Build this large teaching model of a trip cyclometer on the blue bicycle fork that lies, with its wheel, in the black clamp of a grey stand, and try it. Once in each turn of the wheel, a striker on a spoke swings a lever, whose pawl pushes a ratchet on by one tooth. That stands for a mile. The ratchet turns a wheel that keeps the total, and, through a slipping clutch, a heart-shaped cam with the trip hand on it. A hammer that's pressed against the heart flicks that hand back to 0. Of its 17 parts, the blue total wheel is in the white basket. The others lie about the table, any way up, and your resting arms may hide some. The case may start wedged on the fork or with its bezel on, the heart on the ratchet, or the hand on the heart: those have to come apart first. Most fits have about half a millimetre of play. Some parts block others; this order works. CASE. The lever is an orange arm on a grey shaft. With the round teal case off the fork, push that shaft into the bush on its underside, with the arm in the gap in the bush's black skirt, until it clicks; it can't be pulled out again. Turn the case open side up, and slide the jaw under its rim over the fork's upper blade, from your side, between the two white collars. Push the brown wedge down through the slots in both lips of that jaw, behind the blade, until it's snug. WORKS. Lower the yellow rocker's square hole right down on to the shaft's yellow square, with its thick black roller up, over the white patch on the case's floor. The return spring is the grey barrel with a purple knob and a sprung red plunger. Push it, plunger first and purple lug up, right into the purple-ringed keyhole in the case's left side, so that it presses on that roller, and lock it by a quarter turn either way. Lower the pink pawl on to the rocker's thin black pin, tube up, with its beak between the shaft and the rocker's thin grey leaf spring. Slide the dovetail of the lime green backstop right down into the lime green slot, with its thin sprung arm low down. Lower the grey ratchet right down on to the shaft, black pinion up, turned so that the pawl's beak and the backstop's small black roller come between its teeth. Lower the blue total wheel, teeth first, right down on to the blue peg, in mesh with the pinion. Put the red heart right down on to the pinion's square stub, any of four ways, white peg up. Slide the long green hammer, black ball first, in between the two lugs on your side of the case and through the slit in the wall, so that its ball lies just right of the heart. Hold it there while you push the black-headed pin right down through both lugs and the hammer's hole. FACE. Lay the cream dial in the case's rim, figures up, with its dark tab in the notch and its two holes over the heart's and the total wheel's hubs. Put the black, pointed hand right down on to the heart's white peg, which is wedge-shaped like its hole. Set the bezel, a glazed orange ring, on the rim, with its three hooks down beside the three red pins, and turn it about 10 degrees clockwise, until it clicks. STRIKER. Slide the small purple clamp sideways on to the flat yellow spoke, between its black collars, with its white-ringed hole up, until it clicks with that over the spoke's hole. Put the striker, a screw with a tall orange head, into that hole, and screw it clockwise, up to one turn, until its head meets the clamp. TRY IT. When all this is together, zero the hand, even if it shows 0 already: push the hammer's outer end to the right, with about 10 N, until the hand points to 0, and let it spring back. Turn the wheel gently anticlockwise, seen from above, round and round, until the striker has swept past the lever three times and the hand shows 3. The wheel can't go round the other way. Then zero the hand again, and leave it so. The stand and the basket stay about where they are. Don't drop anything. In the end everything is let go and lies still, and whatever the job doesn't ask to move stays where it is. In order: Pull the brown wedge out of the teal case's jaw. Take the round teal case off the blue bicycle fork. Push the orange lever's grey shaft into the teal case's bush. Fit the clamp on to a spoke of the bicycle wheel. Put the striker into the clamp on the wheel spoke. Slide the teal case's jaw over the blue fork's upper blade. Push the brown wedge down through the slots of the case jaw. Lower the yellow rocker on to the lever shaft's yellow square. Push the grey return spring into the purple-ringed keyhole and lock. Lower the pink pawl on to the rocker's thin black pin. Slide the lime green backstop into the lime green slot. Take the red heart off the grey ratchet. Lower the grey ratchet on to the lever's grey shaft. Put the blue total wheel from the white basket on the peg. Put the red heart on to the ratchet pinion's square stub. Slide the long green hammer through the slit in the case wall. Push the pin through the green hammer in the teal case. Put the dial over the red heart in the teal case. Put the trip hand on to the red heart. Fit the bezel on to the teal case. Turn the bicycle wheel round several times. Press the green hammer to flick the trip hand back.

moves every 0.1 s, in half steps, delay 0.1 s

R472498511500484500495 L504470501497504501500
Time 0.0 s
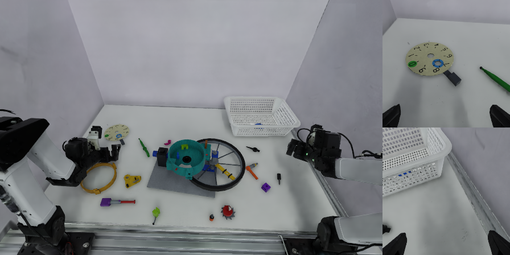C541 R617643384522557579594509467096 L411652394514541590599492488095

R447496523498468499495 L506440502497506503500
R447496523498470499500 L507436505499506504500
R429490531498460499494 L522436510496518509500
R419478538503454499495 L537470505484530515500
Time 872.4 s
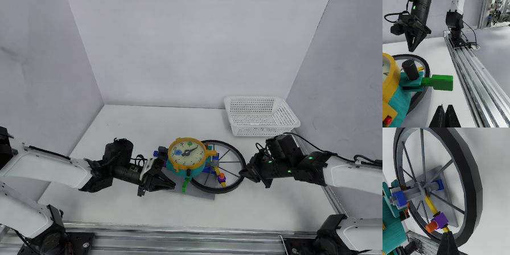C541 R546641351443573538561569461000 L490630330595526483480508402000

R505510481494498498500
R502510484494498498500
R500510487
R500508489
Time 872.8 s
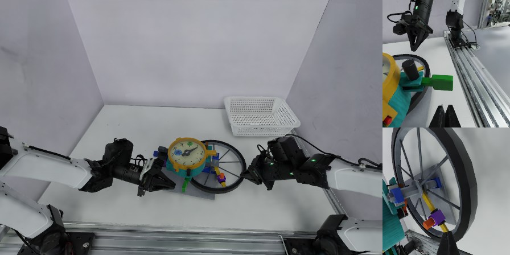C541 R547641350443573538561569460000 L490630330595526483480508402000

R500508489
R499506491
R499506491
R500504494
R500504496
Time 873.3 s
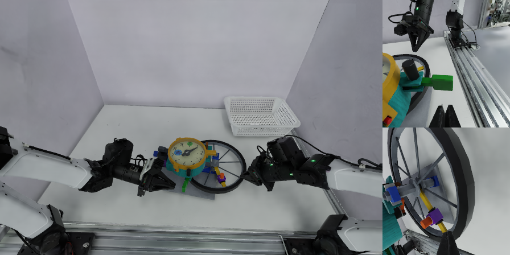C541 R547642349443574536562568460000 L490630330595526483480508402000

R501502498
hold
hold
R481522510
R463544520
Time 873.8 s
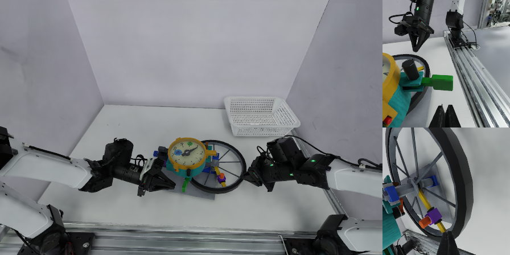C541 R547642349443574536562567460000 L490630330595526483480508402000

R450558526
R460548543506500502500
R500500500500500500500
R500500500
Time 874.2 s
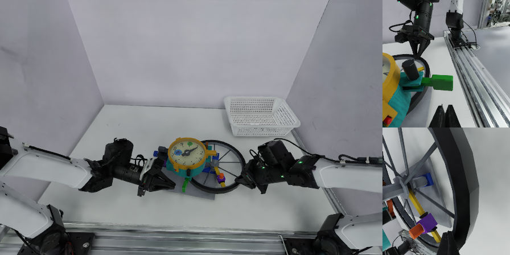C541 R542649350443575533564566459000 L490630330595526483480508402000

R511488489
R511496493
R508506497
R505506498
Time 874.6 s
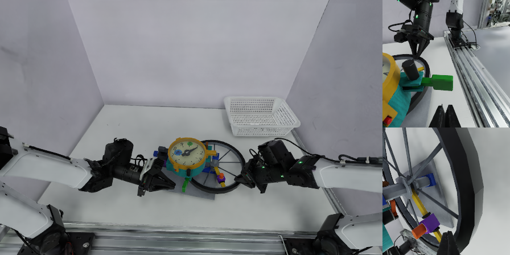C541 R543647349443575533563566460000 L490630330595526483480508402000

R504504500
R504502501
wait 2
R500480500
R500460500
R500440500
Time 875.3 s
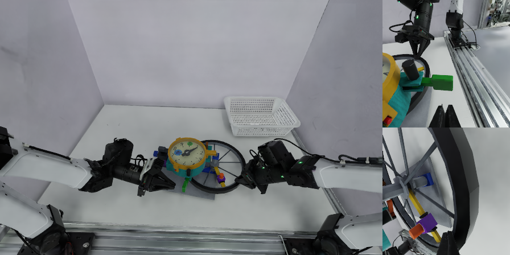C541 R543648348443576532564565459000 L490630330595526483480508402000

R497424503
R492436510497500492500
R492464510489502479500
R496488509482502468500
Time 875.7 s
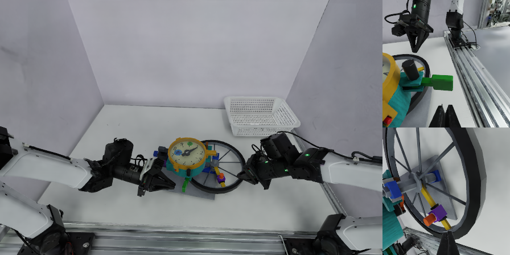C541 R543640349445577531565564458000 L490630330595526483480508402000

R498506506477502459500
R504510501478502457500
R508506501479502458500
R509502499486502469500
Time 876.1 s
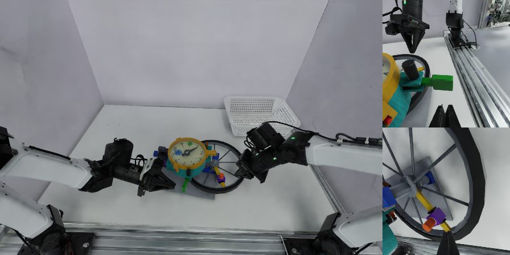C541 R542641350459588522575547452000 L490630330595526483480508402000

R511498498493504480500
R510496497498504489500
R504492501500502494500
R498488506
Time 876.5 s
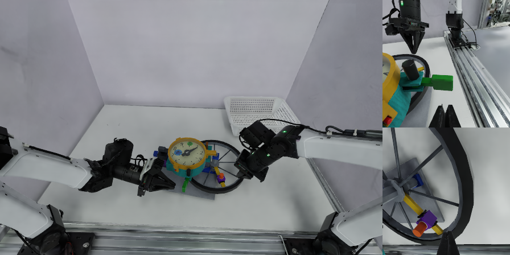C541 R544643349469593517579536450000 L490630330595526483480508402000

R495488507
R493488508
R496494505
hold
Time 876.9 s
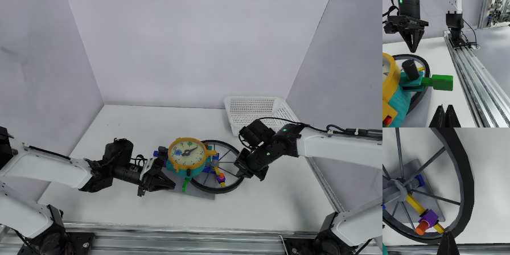C541 R543641350469593518579536450000 L490630330595526483480508402000

hold
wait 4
R488526508
R477552517501500503500
R470568523
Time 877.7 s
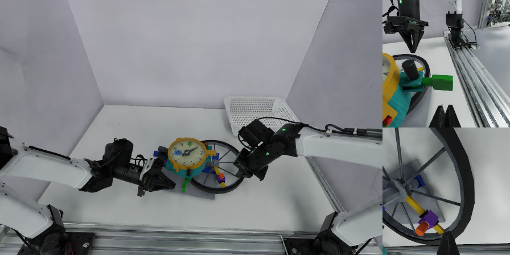C541 R543642350470594518579535450000 L490630330595526483480508402000

R482568532504500506500
R497558537504500506500
R515534551506500507500
R529518560504500506500
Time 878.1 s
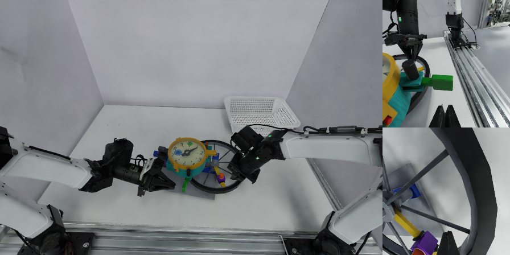C541 R540651354470594517579534449000 L490630330595526483480508402000

R532510568505498504500
R526504574505496504500
R508498580505492504500
R499494583506492507500
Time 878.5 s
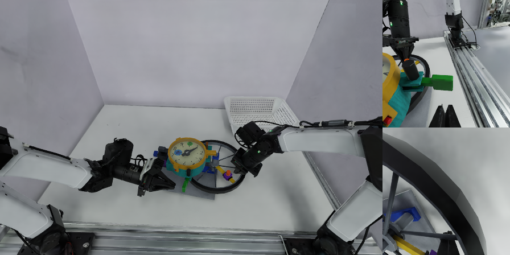C541 R546654363471594518577534446000 L490630330595526483480508402000

R489492579504492506500
R484494575502492505500
R472494569501492503500
R465494566501492503500
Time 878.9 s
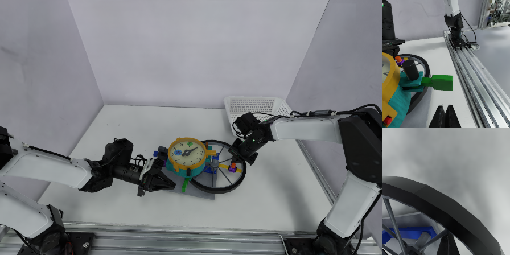C541 R544654376471593520577535447000 L490630330595526483480508402000

R455494556500494504500
R451496550500494504500
R448496536500494504500
R451498527500496504500
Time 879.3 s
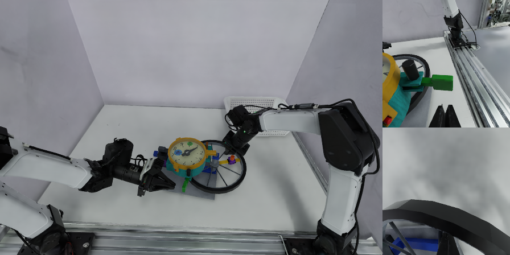C541 R538653386471593521578536448000 L490630330595526483480508402000

R450496513
R450496509
R473466498
R499436487
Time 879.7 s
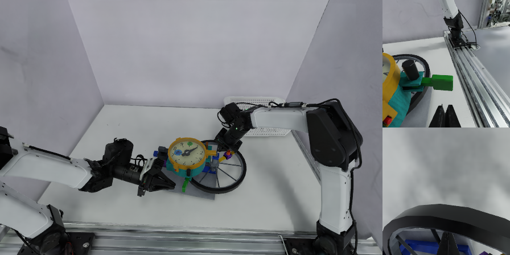C541 R531653389469593520578537450000 L490630330595526483480508402000

R515406465
R522382448
R513378430
R508394417502500505500
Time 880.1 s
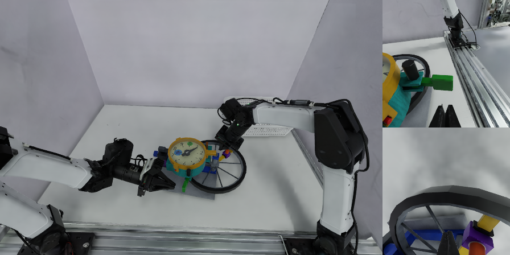C541 R533645385470594518579535449000 L490630330595526483480508402000

R503428418
R513468404
R523492400493502497500
R526498407495502496500
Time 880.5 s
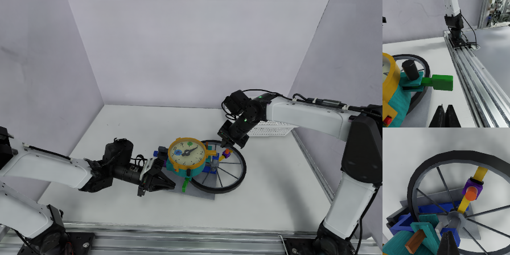C541 R532633375468592520578538451000 L490630330595526483480508402000

R526496409
R525500417
R526510420
R517504449
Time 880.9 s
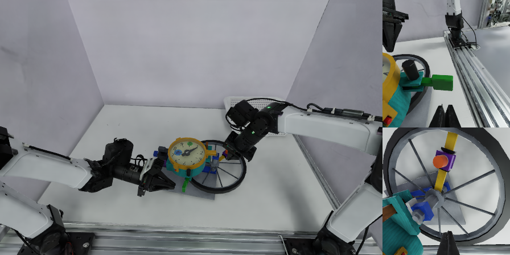C541 R535634360470594517580534450000 L490630330595526483480508402000

R510510467504504506500
R508516478504504506500
R510524474504502506500
R507518475504502506500
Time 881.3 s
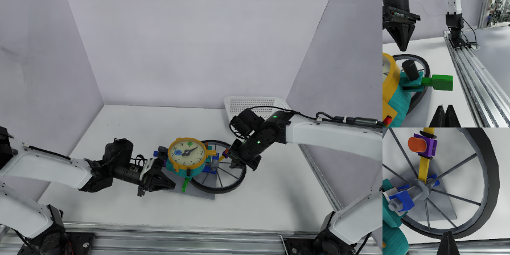C541 R538637353471594516579533449000 L490630330595526483480508402000

R503510482506502507500
R501506485506502507500
R502508488507500505500
R503510486505500504500
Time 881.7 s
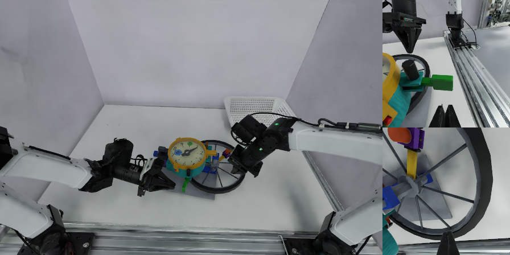C541 R538639350470594517579534449000 L490630330595526483480508402000

R505510487505500504500
R504508489504500506500
R504504491504500506500
R502500494504500506500
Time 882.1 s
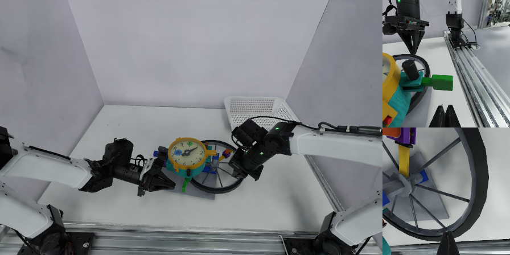C541 R539641349470594517579534449000 L490630330595526483480508402000

R499498497505500504500
R500498496505500504500
R501498496505500504500
hold
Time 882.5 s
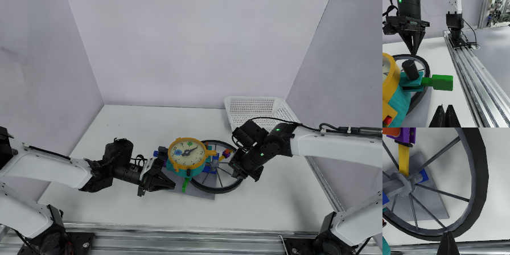C541 R539641348470594518579535449000 L490630330595526483480508402000

hold
hold
hold
hold
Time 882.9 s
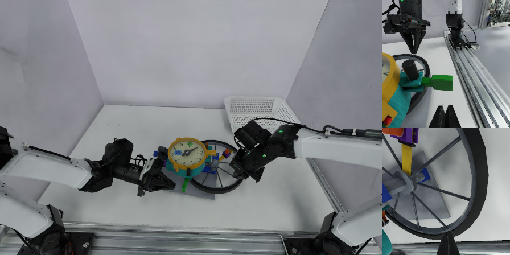C541 R539640348468593519578537450000 L490630330595526483480508402000

hold
hold
R495530509
R487558517
R484574520
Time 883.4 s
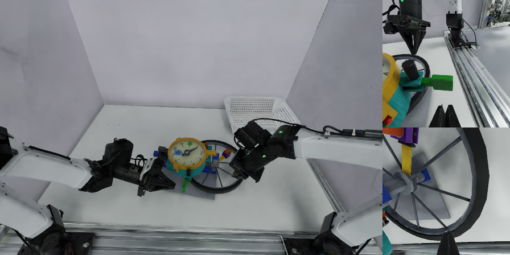C541 R539642349468593520578538450000 L490630330595526483480508402000

R491574529
R497558535
R513532550
R529518558
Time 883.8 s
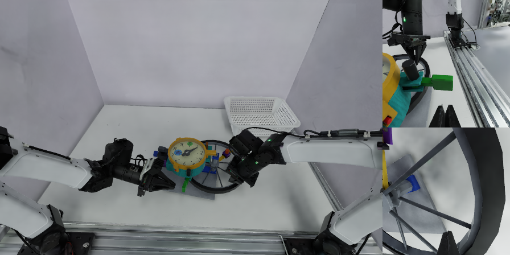C541 R538651351470593519578536449000 L490630330595526483480508402000

R534510562
R534508562500494500500
R524508567498492499500
R510500574499490502500
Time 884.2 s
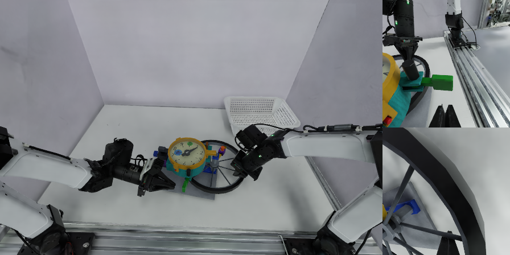C541 R545654359470593520577536447000 L490630330595526483480508402000

R498492580501490503500
R494492579501492503500
R483494573499492502500
R478494571497492501500
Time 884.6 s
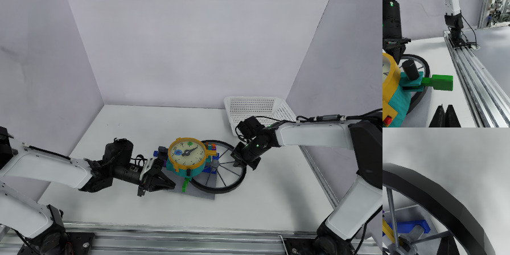C541 R546654371470593522577537448000 L490630330595526483480508402000

R468496569497492503500
R461496564497492503500
R453496557497494503500
R447496549497494503500
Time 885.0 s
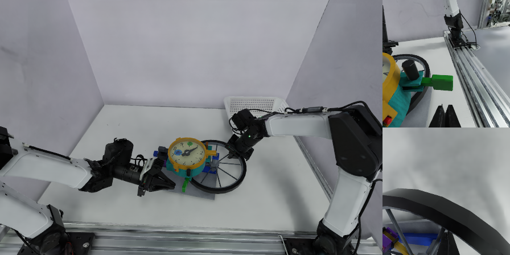C541 R541654381470593522578537449000 L490630330595526483480508402000

R447496538497494503500
R451498527495496502500
R449498517496496500500
R448500513
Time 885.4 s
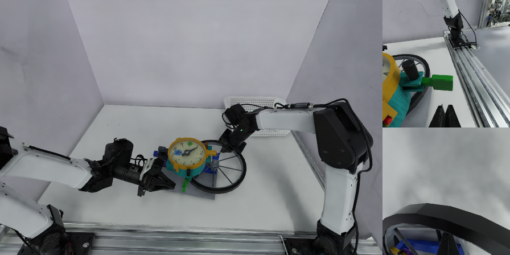C541 R535653388469593522578538450000 L490630330595526483480508402000

R470470499
R496440488
R515410467
R518384451
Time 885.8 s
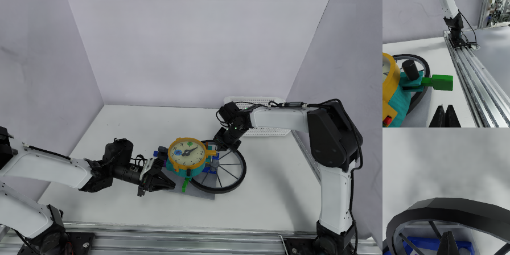C541 R531651388469593520579536450000 L490630330595526483480508402000

R510380433
R506396421
R502432422
R511470408493500497500
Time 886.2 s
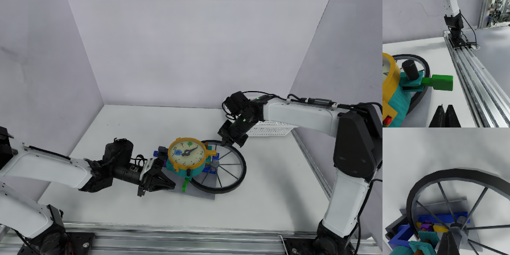C541 R532635380467592523578540452000 L490630330595526483480508402000

R519494405489502494500
R519498409491502495500
R519498411494502498500
R520500418
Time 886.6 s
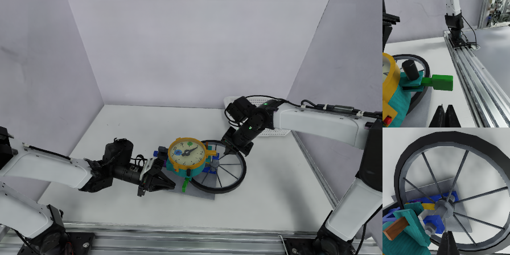C541 R534633367468593520579538451000 L490630330595526483480508402000

R523508423
R512504451
R505508470
R503514480
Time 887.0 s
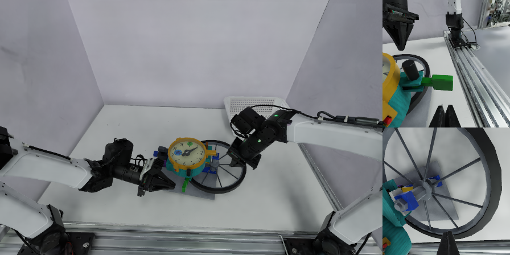C541 R537635355469593518579536451000 L490630330595526483480508402000

R507522477
R504516478
R499508485
R498504489
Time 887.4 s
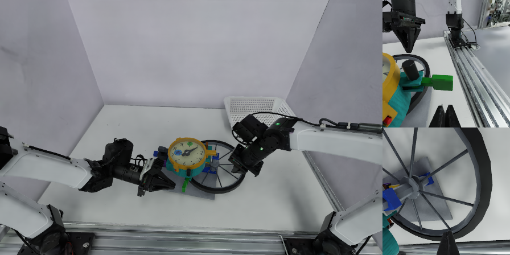C541 R539639351470594518579535450000 L490630330595526483480508402000

R498504489
R500506489
R500506489
R499504491
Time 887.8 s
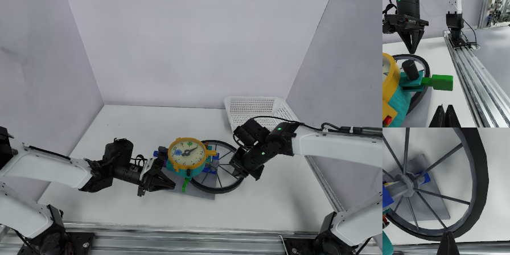C541 R539640349469593519579536450000 L490630330595526483480508402000

R498500495
R497498497
R496496500
R496496499
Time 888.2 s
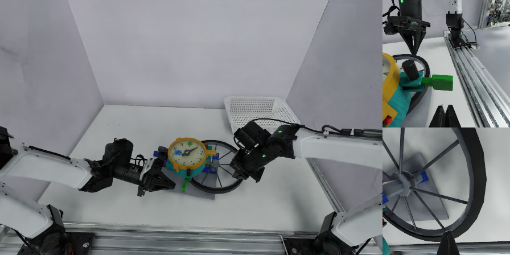C541 R539641348469593519578536450000 L490630330595526483480508402000

R496496499
R496496499
R498496499
hold
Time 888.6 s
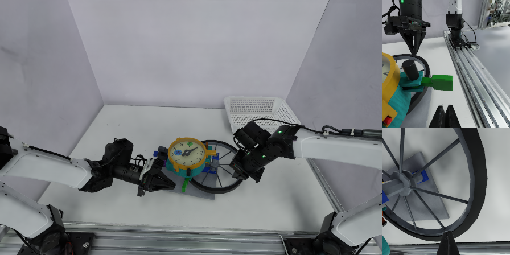C541 R539641348469593519578537450000 L490630330595526483480508402000

hold
hold
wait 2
R491528507
R484556515
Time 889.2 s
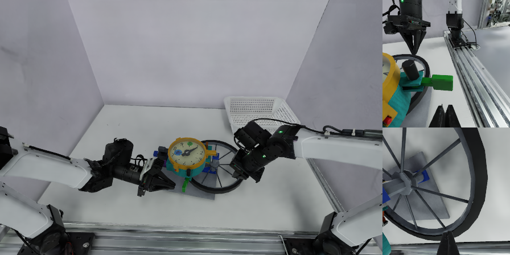C541 R539641348468593519578537450000 L490630330595526483480508402000

R480572518
R490578526
R501566532
R517540545
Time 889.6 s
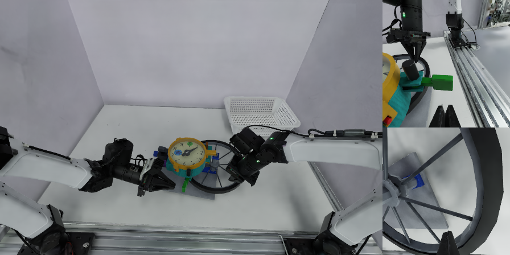C541 R537649350469593519578536450000 L490630330595526483480508402000

R533526553
R541516560
R541516562
R530514567496494499500
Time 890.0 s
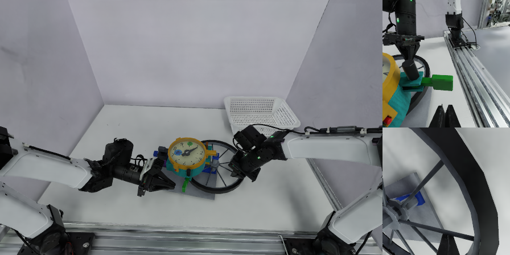C541 R542652357468593521577538448000 L490630330595526483480508402000

R517508573498492499500
R504498581499492502500
R499498583502494501500
R489496586502494501500
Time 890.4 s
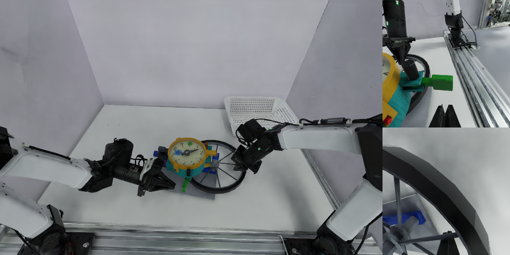C541 R545653366469593519577536448000 L490630330595526483480508402000

R479496588504496501500
R468496586503496503500
R461496581503494503500
R452496570503494503500
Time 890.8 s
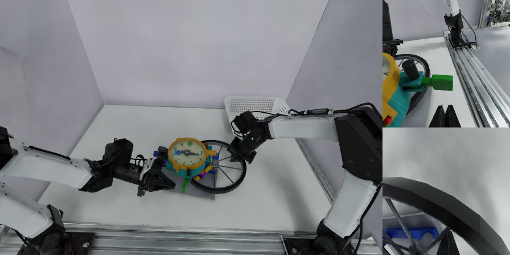C541 R542653377470593520578536448000 L490630330595526483480508402000

R450498558
R453502540
R457506529494498500500
R455508517494498500500
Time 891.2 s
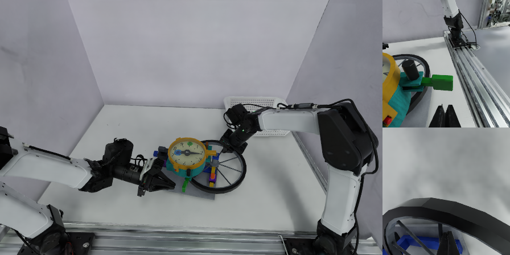C541 R536652387468592522578539450000 L490630330595526483480508402000

R455508513494500500500
R478480502494500500500
R503452493494500498500
R519426471494500498500
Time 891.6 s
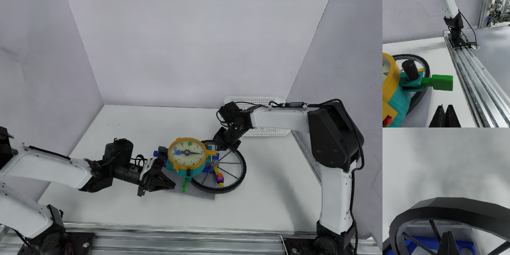C541 R530651389468592521578539451000 L490630330595526483480508402000

R527404452
R522392425
R519396405
R518434389
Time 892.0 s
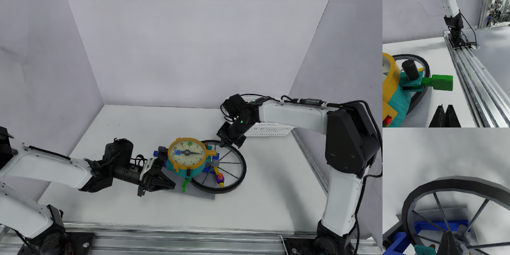C541 R532638383467592522578540451000 L490630330595526483480508402000

R525474383489502496500
R528500408488504493500
R529520417489504494500
R527526423491504495500
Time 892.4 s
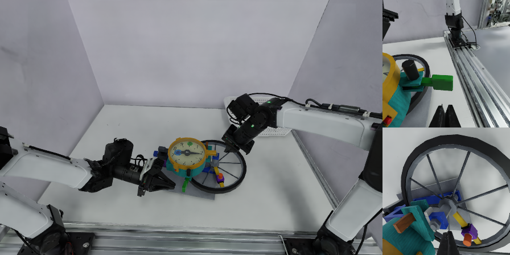C541 R534631367466592521578540452000 L490630330595526483480508402000

R526530426493504495500
R517524442
R512520462
R512522473
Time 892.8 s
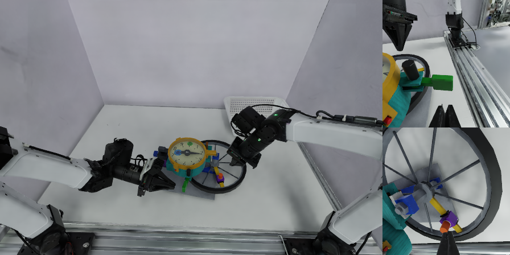C541 R538635356469593518579536450000 L490630330595526483480508402000

R510518480
R506514485
R502512488
R502510488
